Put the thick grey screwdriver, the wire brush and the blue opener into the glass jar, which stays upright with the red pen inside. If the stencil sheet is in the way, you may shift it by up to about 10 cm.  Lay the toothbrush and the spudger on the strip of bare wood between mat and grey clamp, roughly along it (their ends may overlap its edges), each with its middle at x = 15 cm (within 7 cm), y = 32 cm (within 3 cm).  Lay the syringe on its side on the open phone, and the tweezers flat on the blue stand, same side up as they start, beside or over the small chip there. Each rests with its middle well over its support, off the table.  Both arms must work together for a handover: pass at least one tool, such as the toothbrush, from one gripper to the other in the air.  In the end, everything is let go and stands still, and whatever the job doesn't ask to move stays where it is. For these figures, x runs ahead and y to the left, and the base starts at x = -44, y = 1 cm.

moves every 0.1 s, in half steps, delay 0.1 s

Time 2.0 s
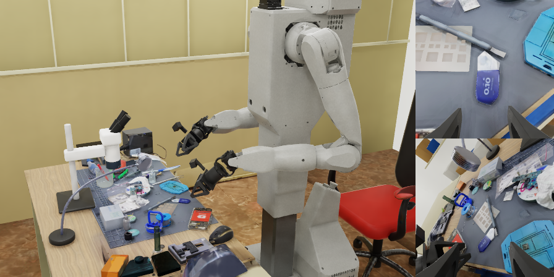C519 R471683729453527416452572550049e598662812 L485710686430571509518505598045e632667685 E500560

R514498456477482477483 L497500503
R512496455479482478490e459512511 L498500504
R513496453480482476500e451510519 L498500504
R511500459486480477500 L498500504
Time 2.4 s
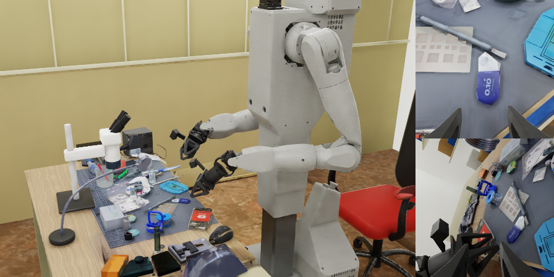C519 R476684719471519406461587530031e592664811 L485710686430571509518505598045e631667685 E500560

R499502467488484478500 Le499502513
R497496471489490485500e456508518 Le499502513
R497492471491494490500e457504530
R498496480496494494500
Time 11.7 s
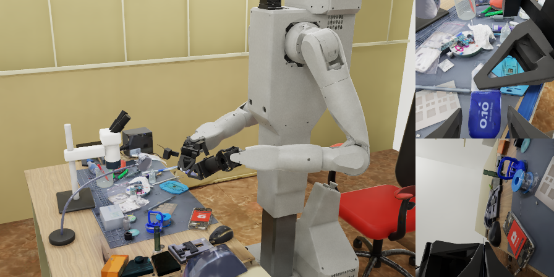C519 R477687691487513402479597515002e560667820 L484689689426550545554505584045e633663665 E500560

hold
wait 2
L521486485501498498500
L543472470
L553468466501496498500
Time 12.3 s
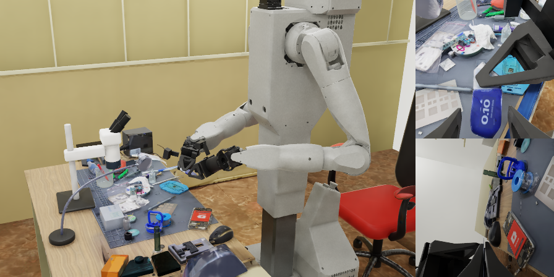C519 R477687691487513402479597515002e560667820 L486686688425550544553504585046e635662666 E500560

R482496523505502504500 L527496481501488492500
R462490545508504508500 L498514499505480489500
R449488559511506511500e473486545 L480516511508478490500
R439492557514508512500e467486543 L477514514508478492500
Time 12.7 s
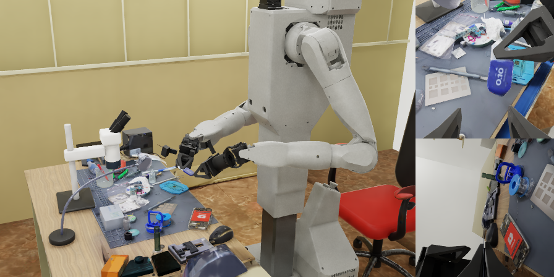C519 R473686696486515402476595518002e559666823 L489685683424553536544501590046e640661668 E500560

R439494548518508514500 L476516511506476492500
R435488540518508514500 L477516514506476492500
R432484532517508516500 L476514516508476492500
R432488532520508515500 L477514514508476492500
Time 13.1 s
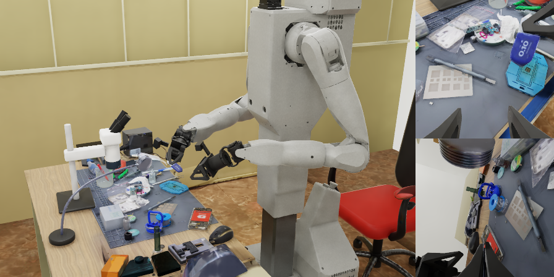C519 R461685705479525406470590531002e553664829 L485689684421557525527496596046e636665680 E500560

R430490533520508515500 L477514514505476493500
R427488534520508515500 L476516516505474493500
R426490532522508514500 L476516516507474494500
R429490529521506513500 L478516517508476497500
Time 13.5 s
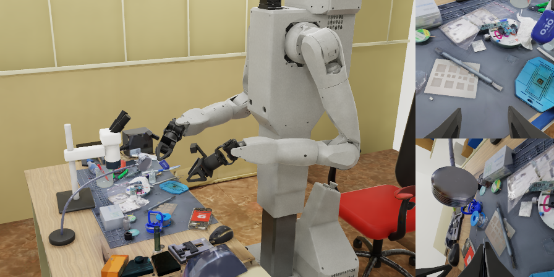C519 R448684711470536411464582545002e546662830 L480692685421560511509493599046e631667695 E500560

R428490526521506513500 L479516515506476496500
R426490527523508512500 L478518512506474496500
R453492515514504508500e460486507 L485510511505484498500e482500532
R481490505e476490510 L494504508e499502487
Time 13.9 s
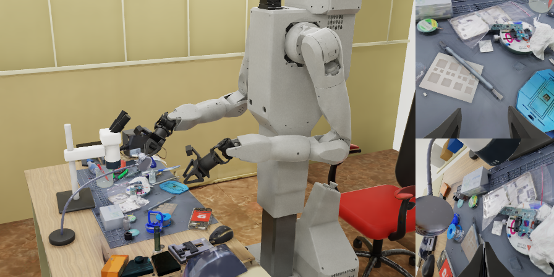C519 R435683716463546419460571558002e538661830 L476695687421562500492489599046e626667709 E500560

R472496510508502506500 L494508500501492498500
R476502510509502504500e481494503 L493506491496490498500e494502493
R487502505e488496504 L491500507e496504483
R496494498e495498502 L496498509e502504464
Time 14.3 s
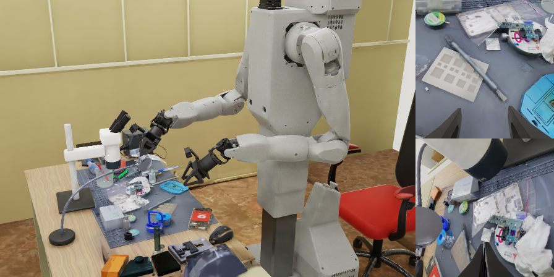C519 R430683718461549422459567562002e534659831 L476696688422563496486489598046e625667709 E500560

Re499500502 L499500491e504504458
R471496507509502504500 L490506492500490500500
R471496507509502504500e477492499 L488504502502490501500e489502500
R478492506e484494502 L491502511504494500500e495502487
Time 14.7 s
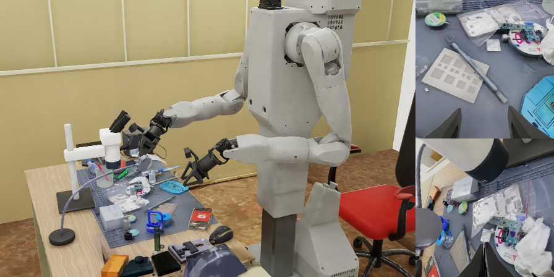C519 R428682718461550423458565564002e532659831 L475697686423563493482489598046e625668704 E500560

R491496505e496498505 L497498507e501504461
R470498509509504504500 L491508490498488499500
R473500508509504504500e478492500 L492508494500490500500e492502494
R481496505505502504500e484494502 L494504510e494502482
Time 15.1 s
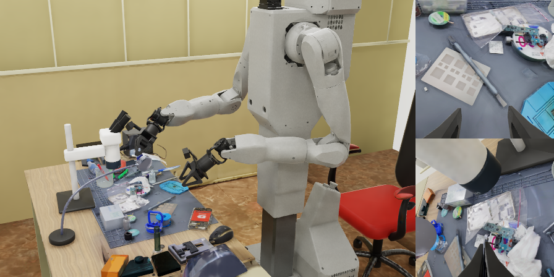C519 R424682720458553426458561567002e529658831 L474698687423563489477488597046e624668703 E500560

R468490510508502506500 L489506511503492499500
R474496506509502504500e478492500 L492506492498490499495e491502490
R481494505e485494500 L494502500502496501495e495504476
R464492509510502506500 L489506506504490502491
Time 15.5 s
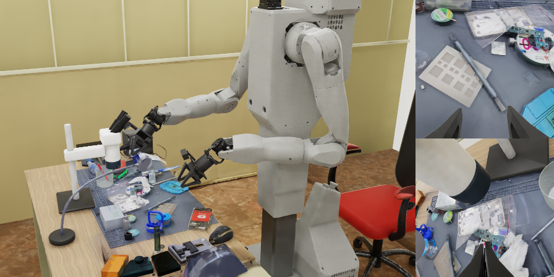C519 R420681721456555429458557570002e525656830 L472699688424563487473487595042e622668704 E500560

R469496507509502504500e476492496 L492510492500488500495e490502492
R481498503e483494499 L494504504503494499500e492504477
R493494501e495496502 L499500508e499504456
R468496508511502505500 L492508492498488499500
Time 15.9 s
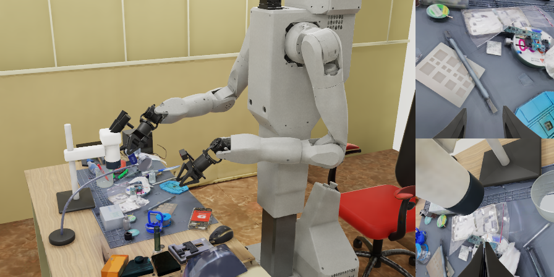C519 R416681721455557432457553573002e522655830 L471700690424564485469485594035e621669702 E500560

R469498507511502505500e476490496 L490508492500488500500e488502493
R477490503505502504500e483492499 L493504506e491502479
R464488509508502506500 L490506509504492502500
R474496506507502503500e477490497 L495506491498490499500e489502489
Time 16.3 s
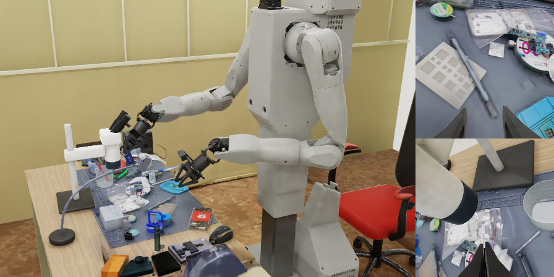C519 R412680722453560435457548576002e518654829 L469701690425563481463485592035e619669699 E500560

R482498506e486494498 L496506498e493502475
R464492504510502506500 L490508504504490502500
R469494502511500505500e473488491 L492508494501490503500e489502491
R478490501e480492496 L496508498503494499500e491502479
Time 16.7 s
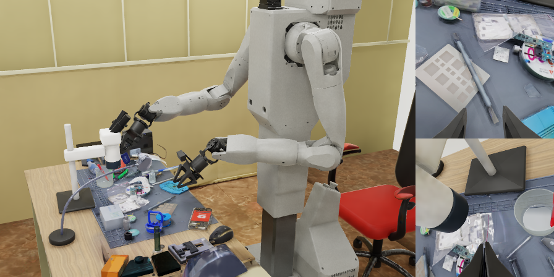C519 R407681723451563439456543579002e515652828 L468702689426563475457484589035e617670697 E500560

R462484503508502506500 L491510501503488499500
R468496504509502504500e473488493 L490508492500488500500e485502494
R478496502e480490496 L495506502e489502480
R464490502509502504500 L490508502504490502500
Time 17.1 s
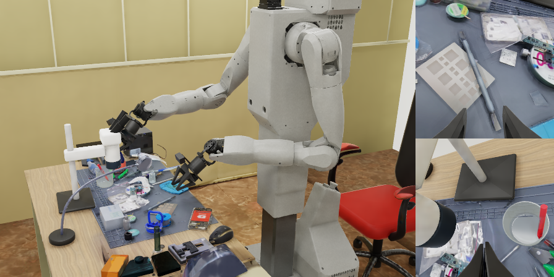C519 R402680724449565443456537582002e510650826 L467703689428563471451483586035e614670698 E500560

R468494504509502504500e475488492 L493508491500490500500e488502497
R451494503515502506500 L484520496502486501500
R463490500509500504500e470482490 L488514497502490501500e482502492
R450490501513502505500 L484520498504486502500
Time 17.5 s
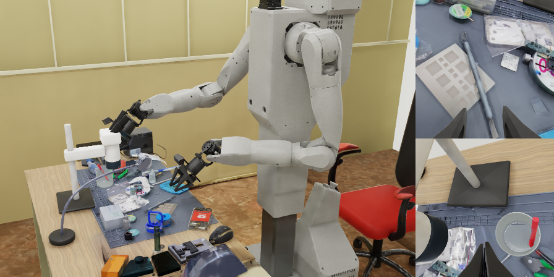C519 R396680724448568448456531584002e505648825 L465705688429562467446482582035e612670697 E500560

R466490503509502504500e472484490 L489510495502492501500e482502486
R462498504511502505500 L489518489501490498500
R463494500509500504500 L488514493502490501500
R462508502512500503500 L493512495502492501500e488500514
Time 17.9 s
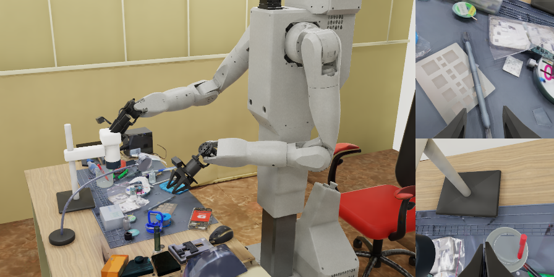C519 R389679724446570454456523587002e499645822 L462707687431562463441480578035e608670697 E500560

R467510501509500504500e467476495 L499506502
R475512498507500503500e470474498 L502504501
R480510502507500503500 L504504500
R475500507505502504500 L505504498
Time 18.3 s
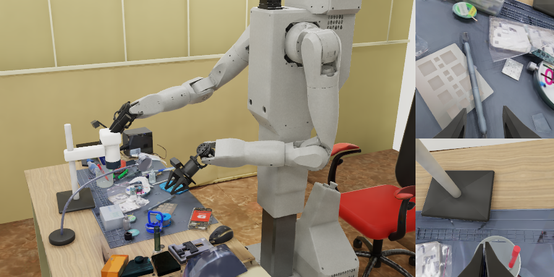C519 R385683724445572458455517588002e494641820 L460708687431561462439479577035e606670699 E500560

R480504507506502502500 L504504500
R485506500 L503504499
R487506499504500502500e480482500
R487510499506500502500e480480502
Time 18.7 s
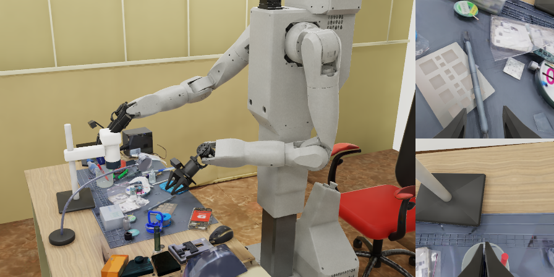C519 R381684726444573461456513589002e492639819 L461708687431562462439479576035e606670699 E500560

R488500502
R485488505
R491492505
R496498505
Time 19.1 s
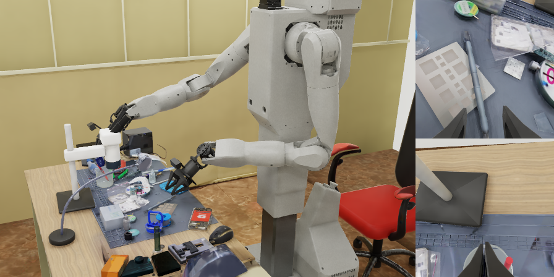C519 R381685724444573461455512588002e490638819 L461708687431562462439480576035e607670699 E500560

R497500503
R497500503
hold
hold
hold
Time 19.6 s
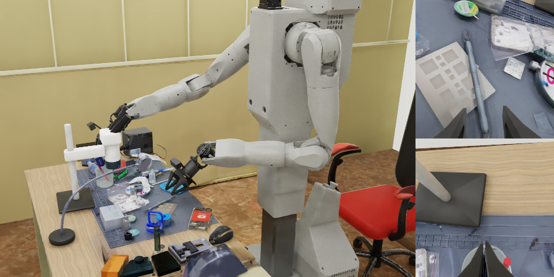C519 R380685724444573462455511588002e490638819 L461708687431562462439479576035e606670699 E500560

R506518502 L489516489493502491500
R510536502 L479532478486502481500
R516550502 L468536472483502478500e444498514
R526562500 L463526474484502482500e442496524
R528562501 L471516492491500490500
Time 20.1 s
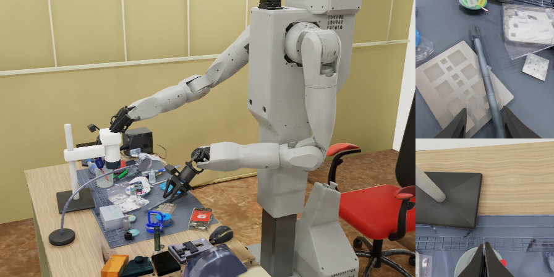C519 R380689726442572463456510589002e491638819 L459715681439566456438495578035e600670699 E500560

R524554499 L478512500496502494500
R519540495 L488506497
R516532494 L493504497e492498520
R509518493498500499515 L496502500500500500495e495498522
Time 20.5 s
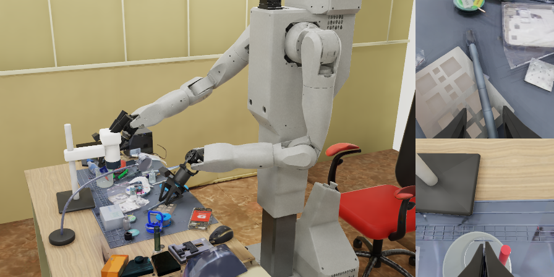C519 R384699727442573463456510589002e494641820 L455717680441567454438500579035e595670701 E500560

R507508494498500499515 L500502506500498500495
R505504493498498499511 L499502513501500498490
R504502495 L501502507501500498490
R504500495 L500500506502500501490
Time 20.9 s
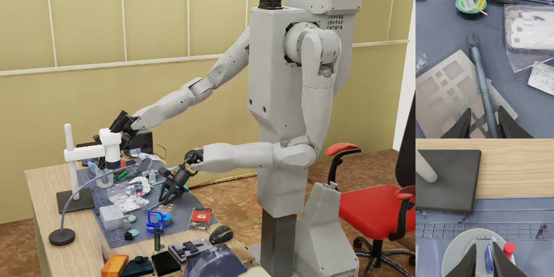C519 R384700727442573463456511589016e494641819 L455717679442567453438501578024e594670703 E500560

R504502495 L498500504500500500490
R503502497 L499502502500500500491
L500500500500500500493
L500500500500500500495
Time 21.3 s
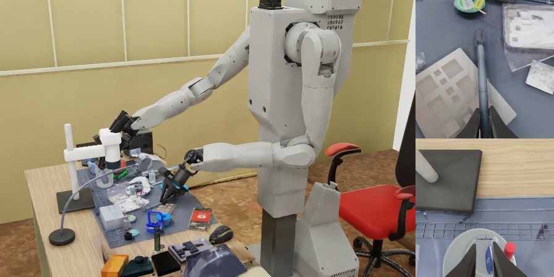C519 R384700727442573462456511589016e494641819 L455717680442567453438500578010e594669703 E500560

L500500500500500500495
L500500500500500500495
L500500500500500500505
L505484504506500507500
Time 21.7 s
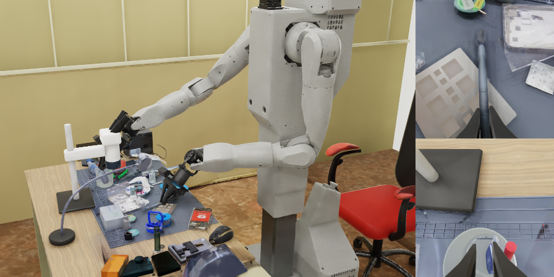C519 R384701727443573462455511589016e494641819 L455717680442567453438500578009e594670703 E500560

Re499500497 L505484504506500507500e516502487
L510478506509500510500
L511476500506500511500
L508478497504500510500
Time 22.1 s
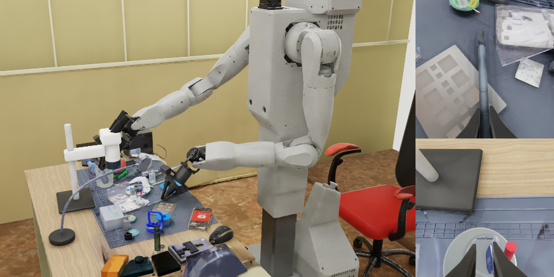C519 R385701727443573462455511589016e494641819 L455714683438566458438493578009e597670703 E500560

L508486501504500506500
Re499500497 L504492500e510502496
L504488500504500506500e512500498
L505486498503500508500
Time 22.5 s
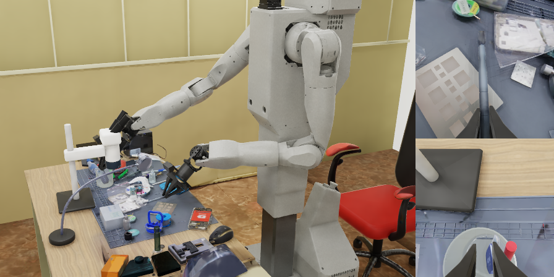C519 R385701727443573462455511589016e494641819 L457712683436565460439488578009e600670702 E500560

Re499500497 L505488498e511502489
L507494499503500503500
L504488495502500505500
Re499500497 L503488499e506502490
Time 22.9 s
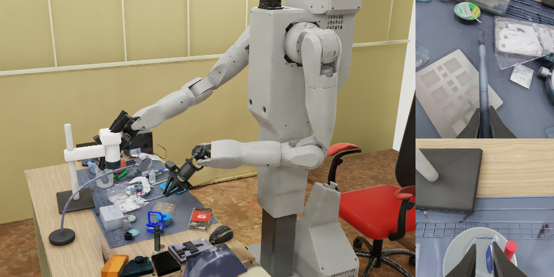C519 R385701727443573462455511589016e494641819 L457710683433564461439484578009e602670701 E500560

L504490502503500503500
L504490500503500503500
L503490499
L503496499
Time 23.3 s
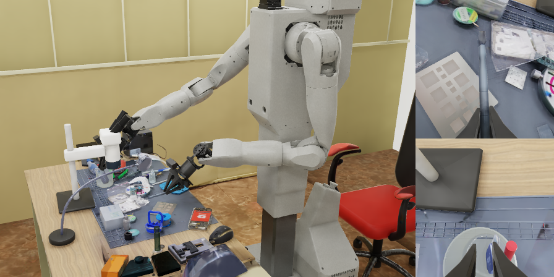C519 R385701727443573462455511589016e494641820 L458707684432563462440481577009e604670700 E500560

hold
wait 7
R527476524 L508478466498504499500
R555454549 L516454431497508497500
R565466568504498502500 L520454406493508495500
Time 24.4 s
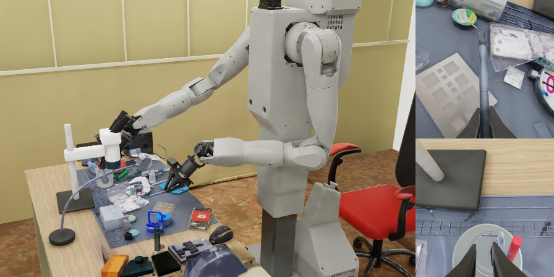C519 R389697726443572460454512588016e496641823 L459705682431563465442480579009e605670699 E500560

R548492587507502503500 L519470408491508496500e516500468
R544504581506502500500 L515478428493510495500e514500478
R552506567 L517486438496508494500
R550506562504498502500 L515486439497508497500
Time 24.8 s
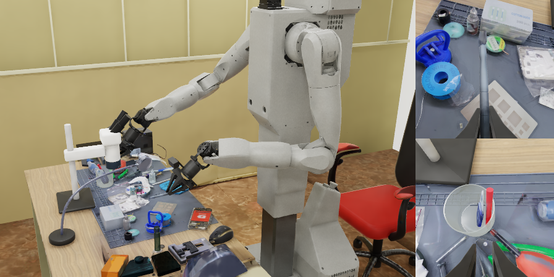C519 R399694740442573462454509588016e503639839 L462698664431563465445486583009e608670690 E500560

R551510565 L514488426493508495500
R554512562e546488561 L514492415492508494500
R555512564504500502500e549488559 L509492421493510495500
R560514558 L509492421493508495500
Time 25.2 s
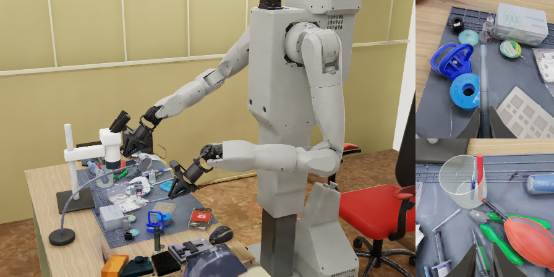C519 R409694750442572462453509588016e510636851 L465697651431565469451489586009e611669680 E500560

R569518553504498500500 L510496420493506495500
R565514551506500502500 L507502421494508498500
R561510552 L507506421495508496500e509478412
R564510549 L505518420493508495500e504474413
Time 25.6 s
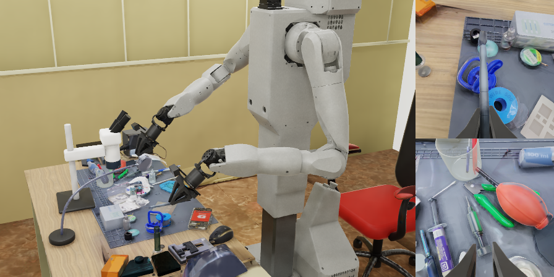C519 R421697759441572463452507588016e518632862 L467697638430566471456492589009e613667667 E500560

R566512549504498500500 L499522419491508496500
R567512548 L495530429492508494500
R566510545506500502516e538466544 L494548456493508495500
R567508543506500502516e539468542 L492556473494506498500
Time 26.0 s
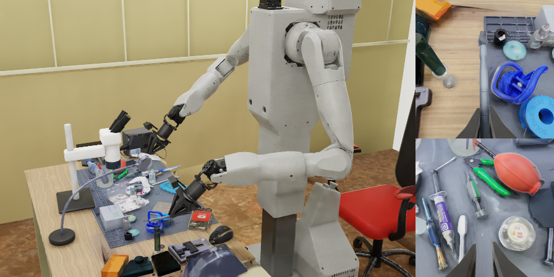C519 R434698767441572463451505587019e524624871 L467702624430566473461497592009e613663654 E500560

R574514540504500502509 L494564482495506496500
R583518535 L496552490
R576516536504498500500 L497538492
R570510534 L496530494
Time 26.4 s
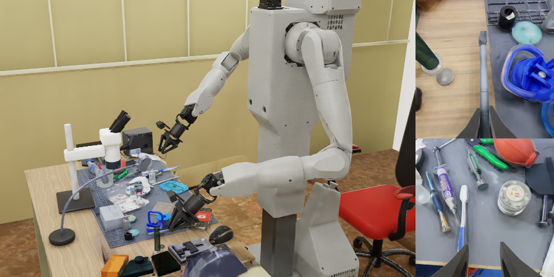C519 R447700773440571464451504587031e530618878 L467714622431568474465500594009e611662651 E500560

R572508526504498502500 L495522496
R571510521 L496514498
R566510514504498500500 L497508503
R552508511e519490512 L495506502
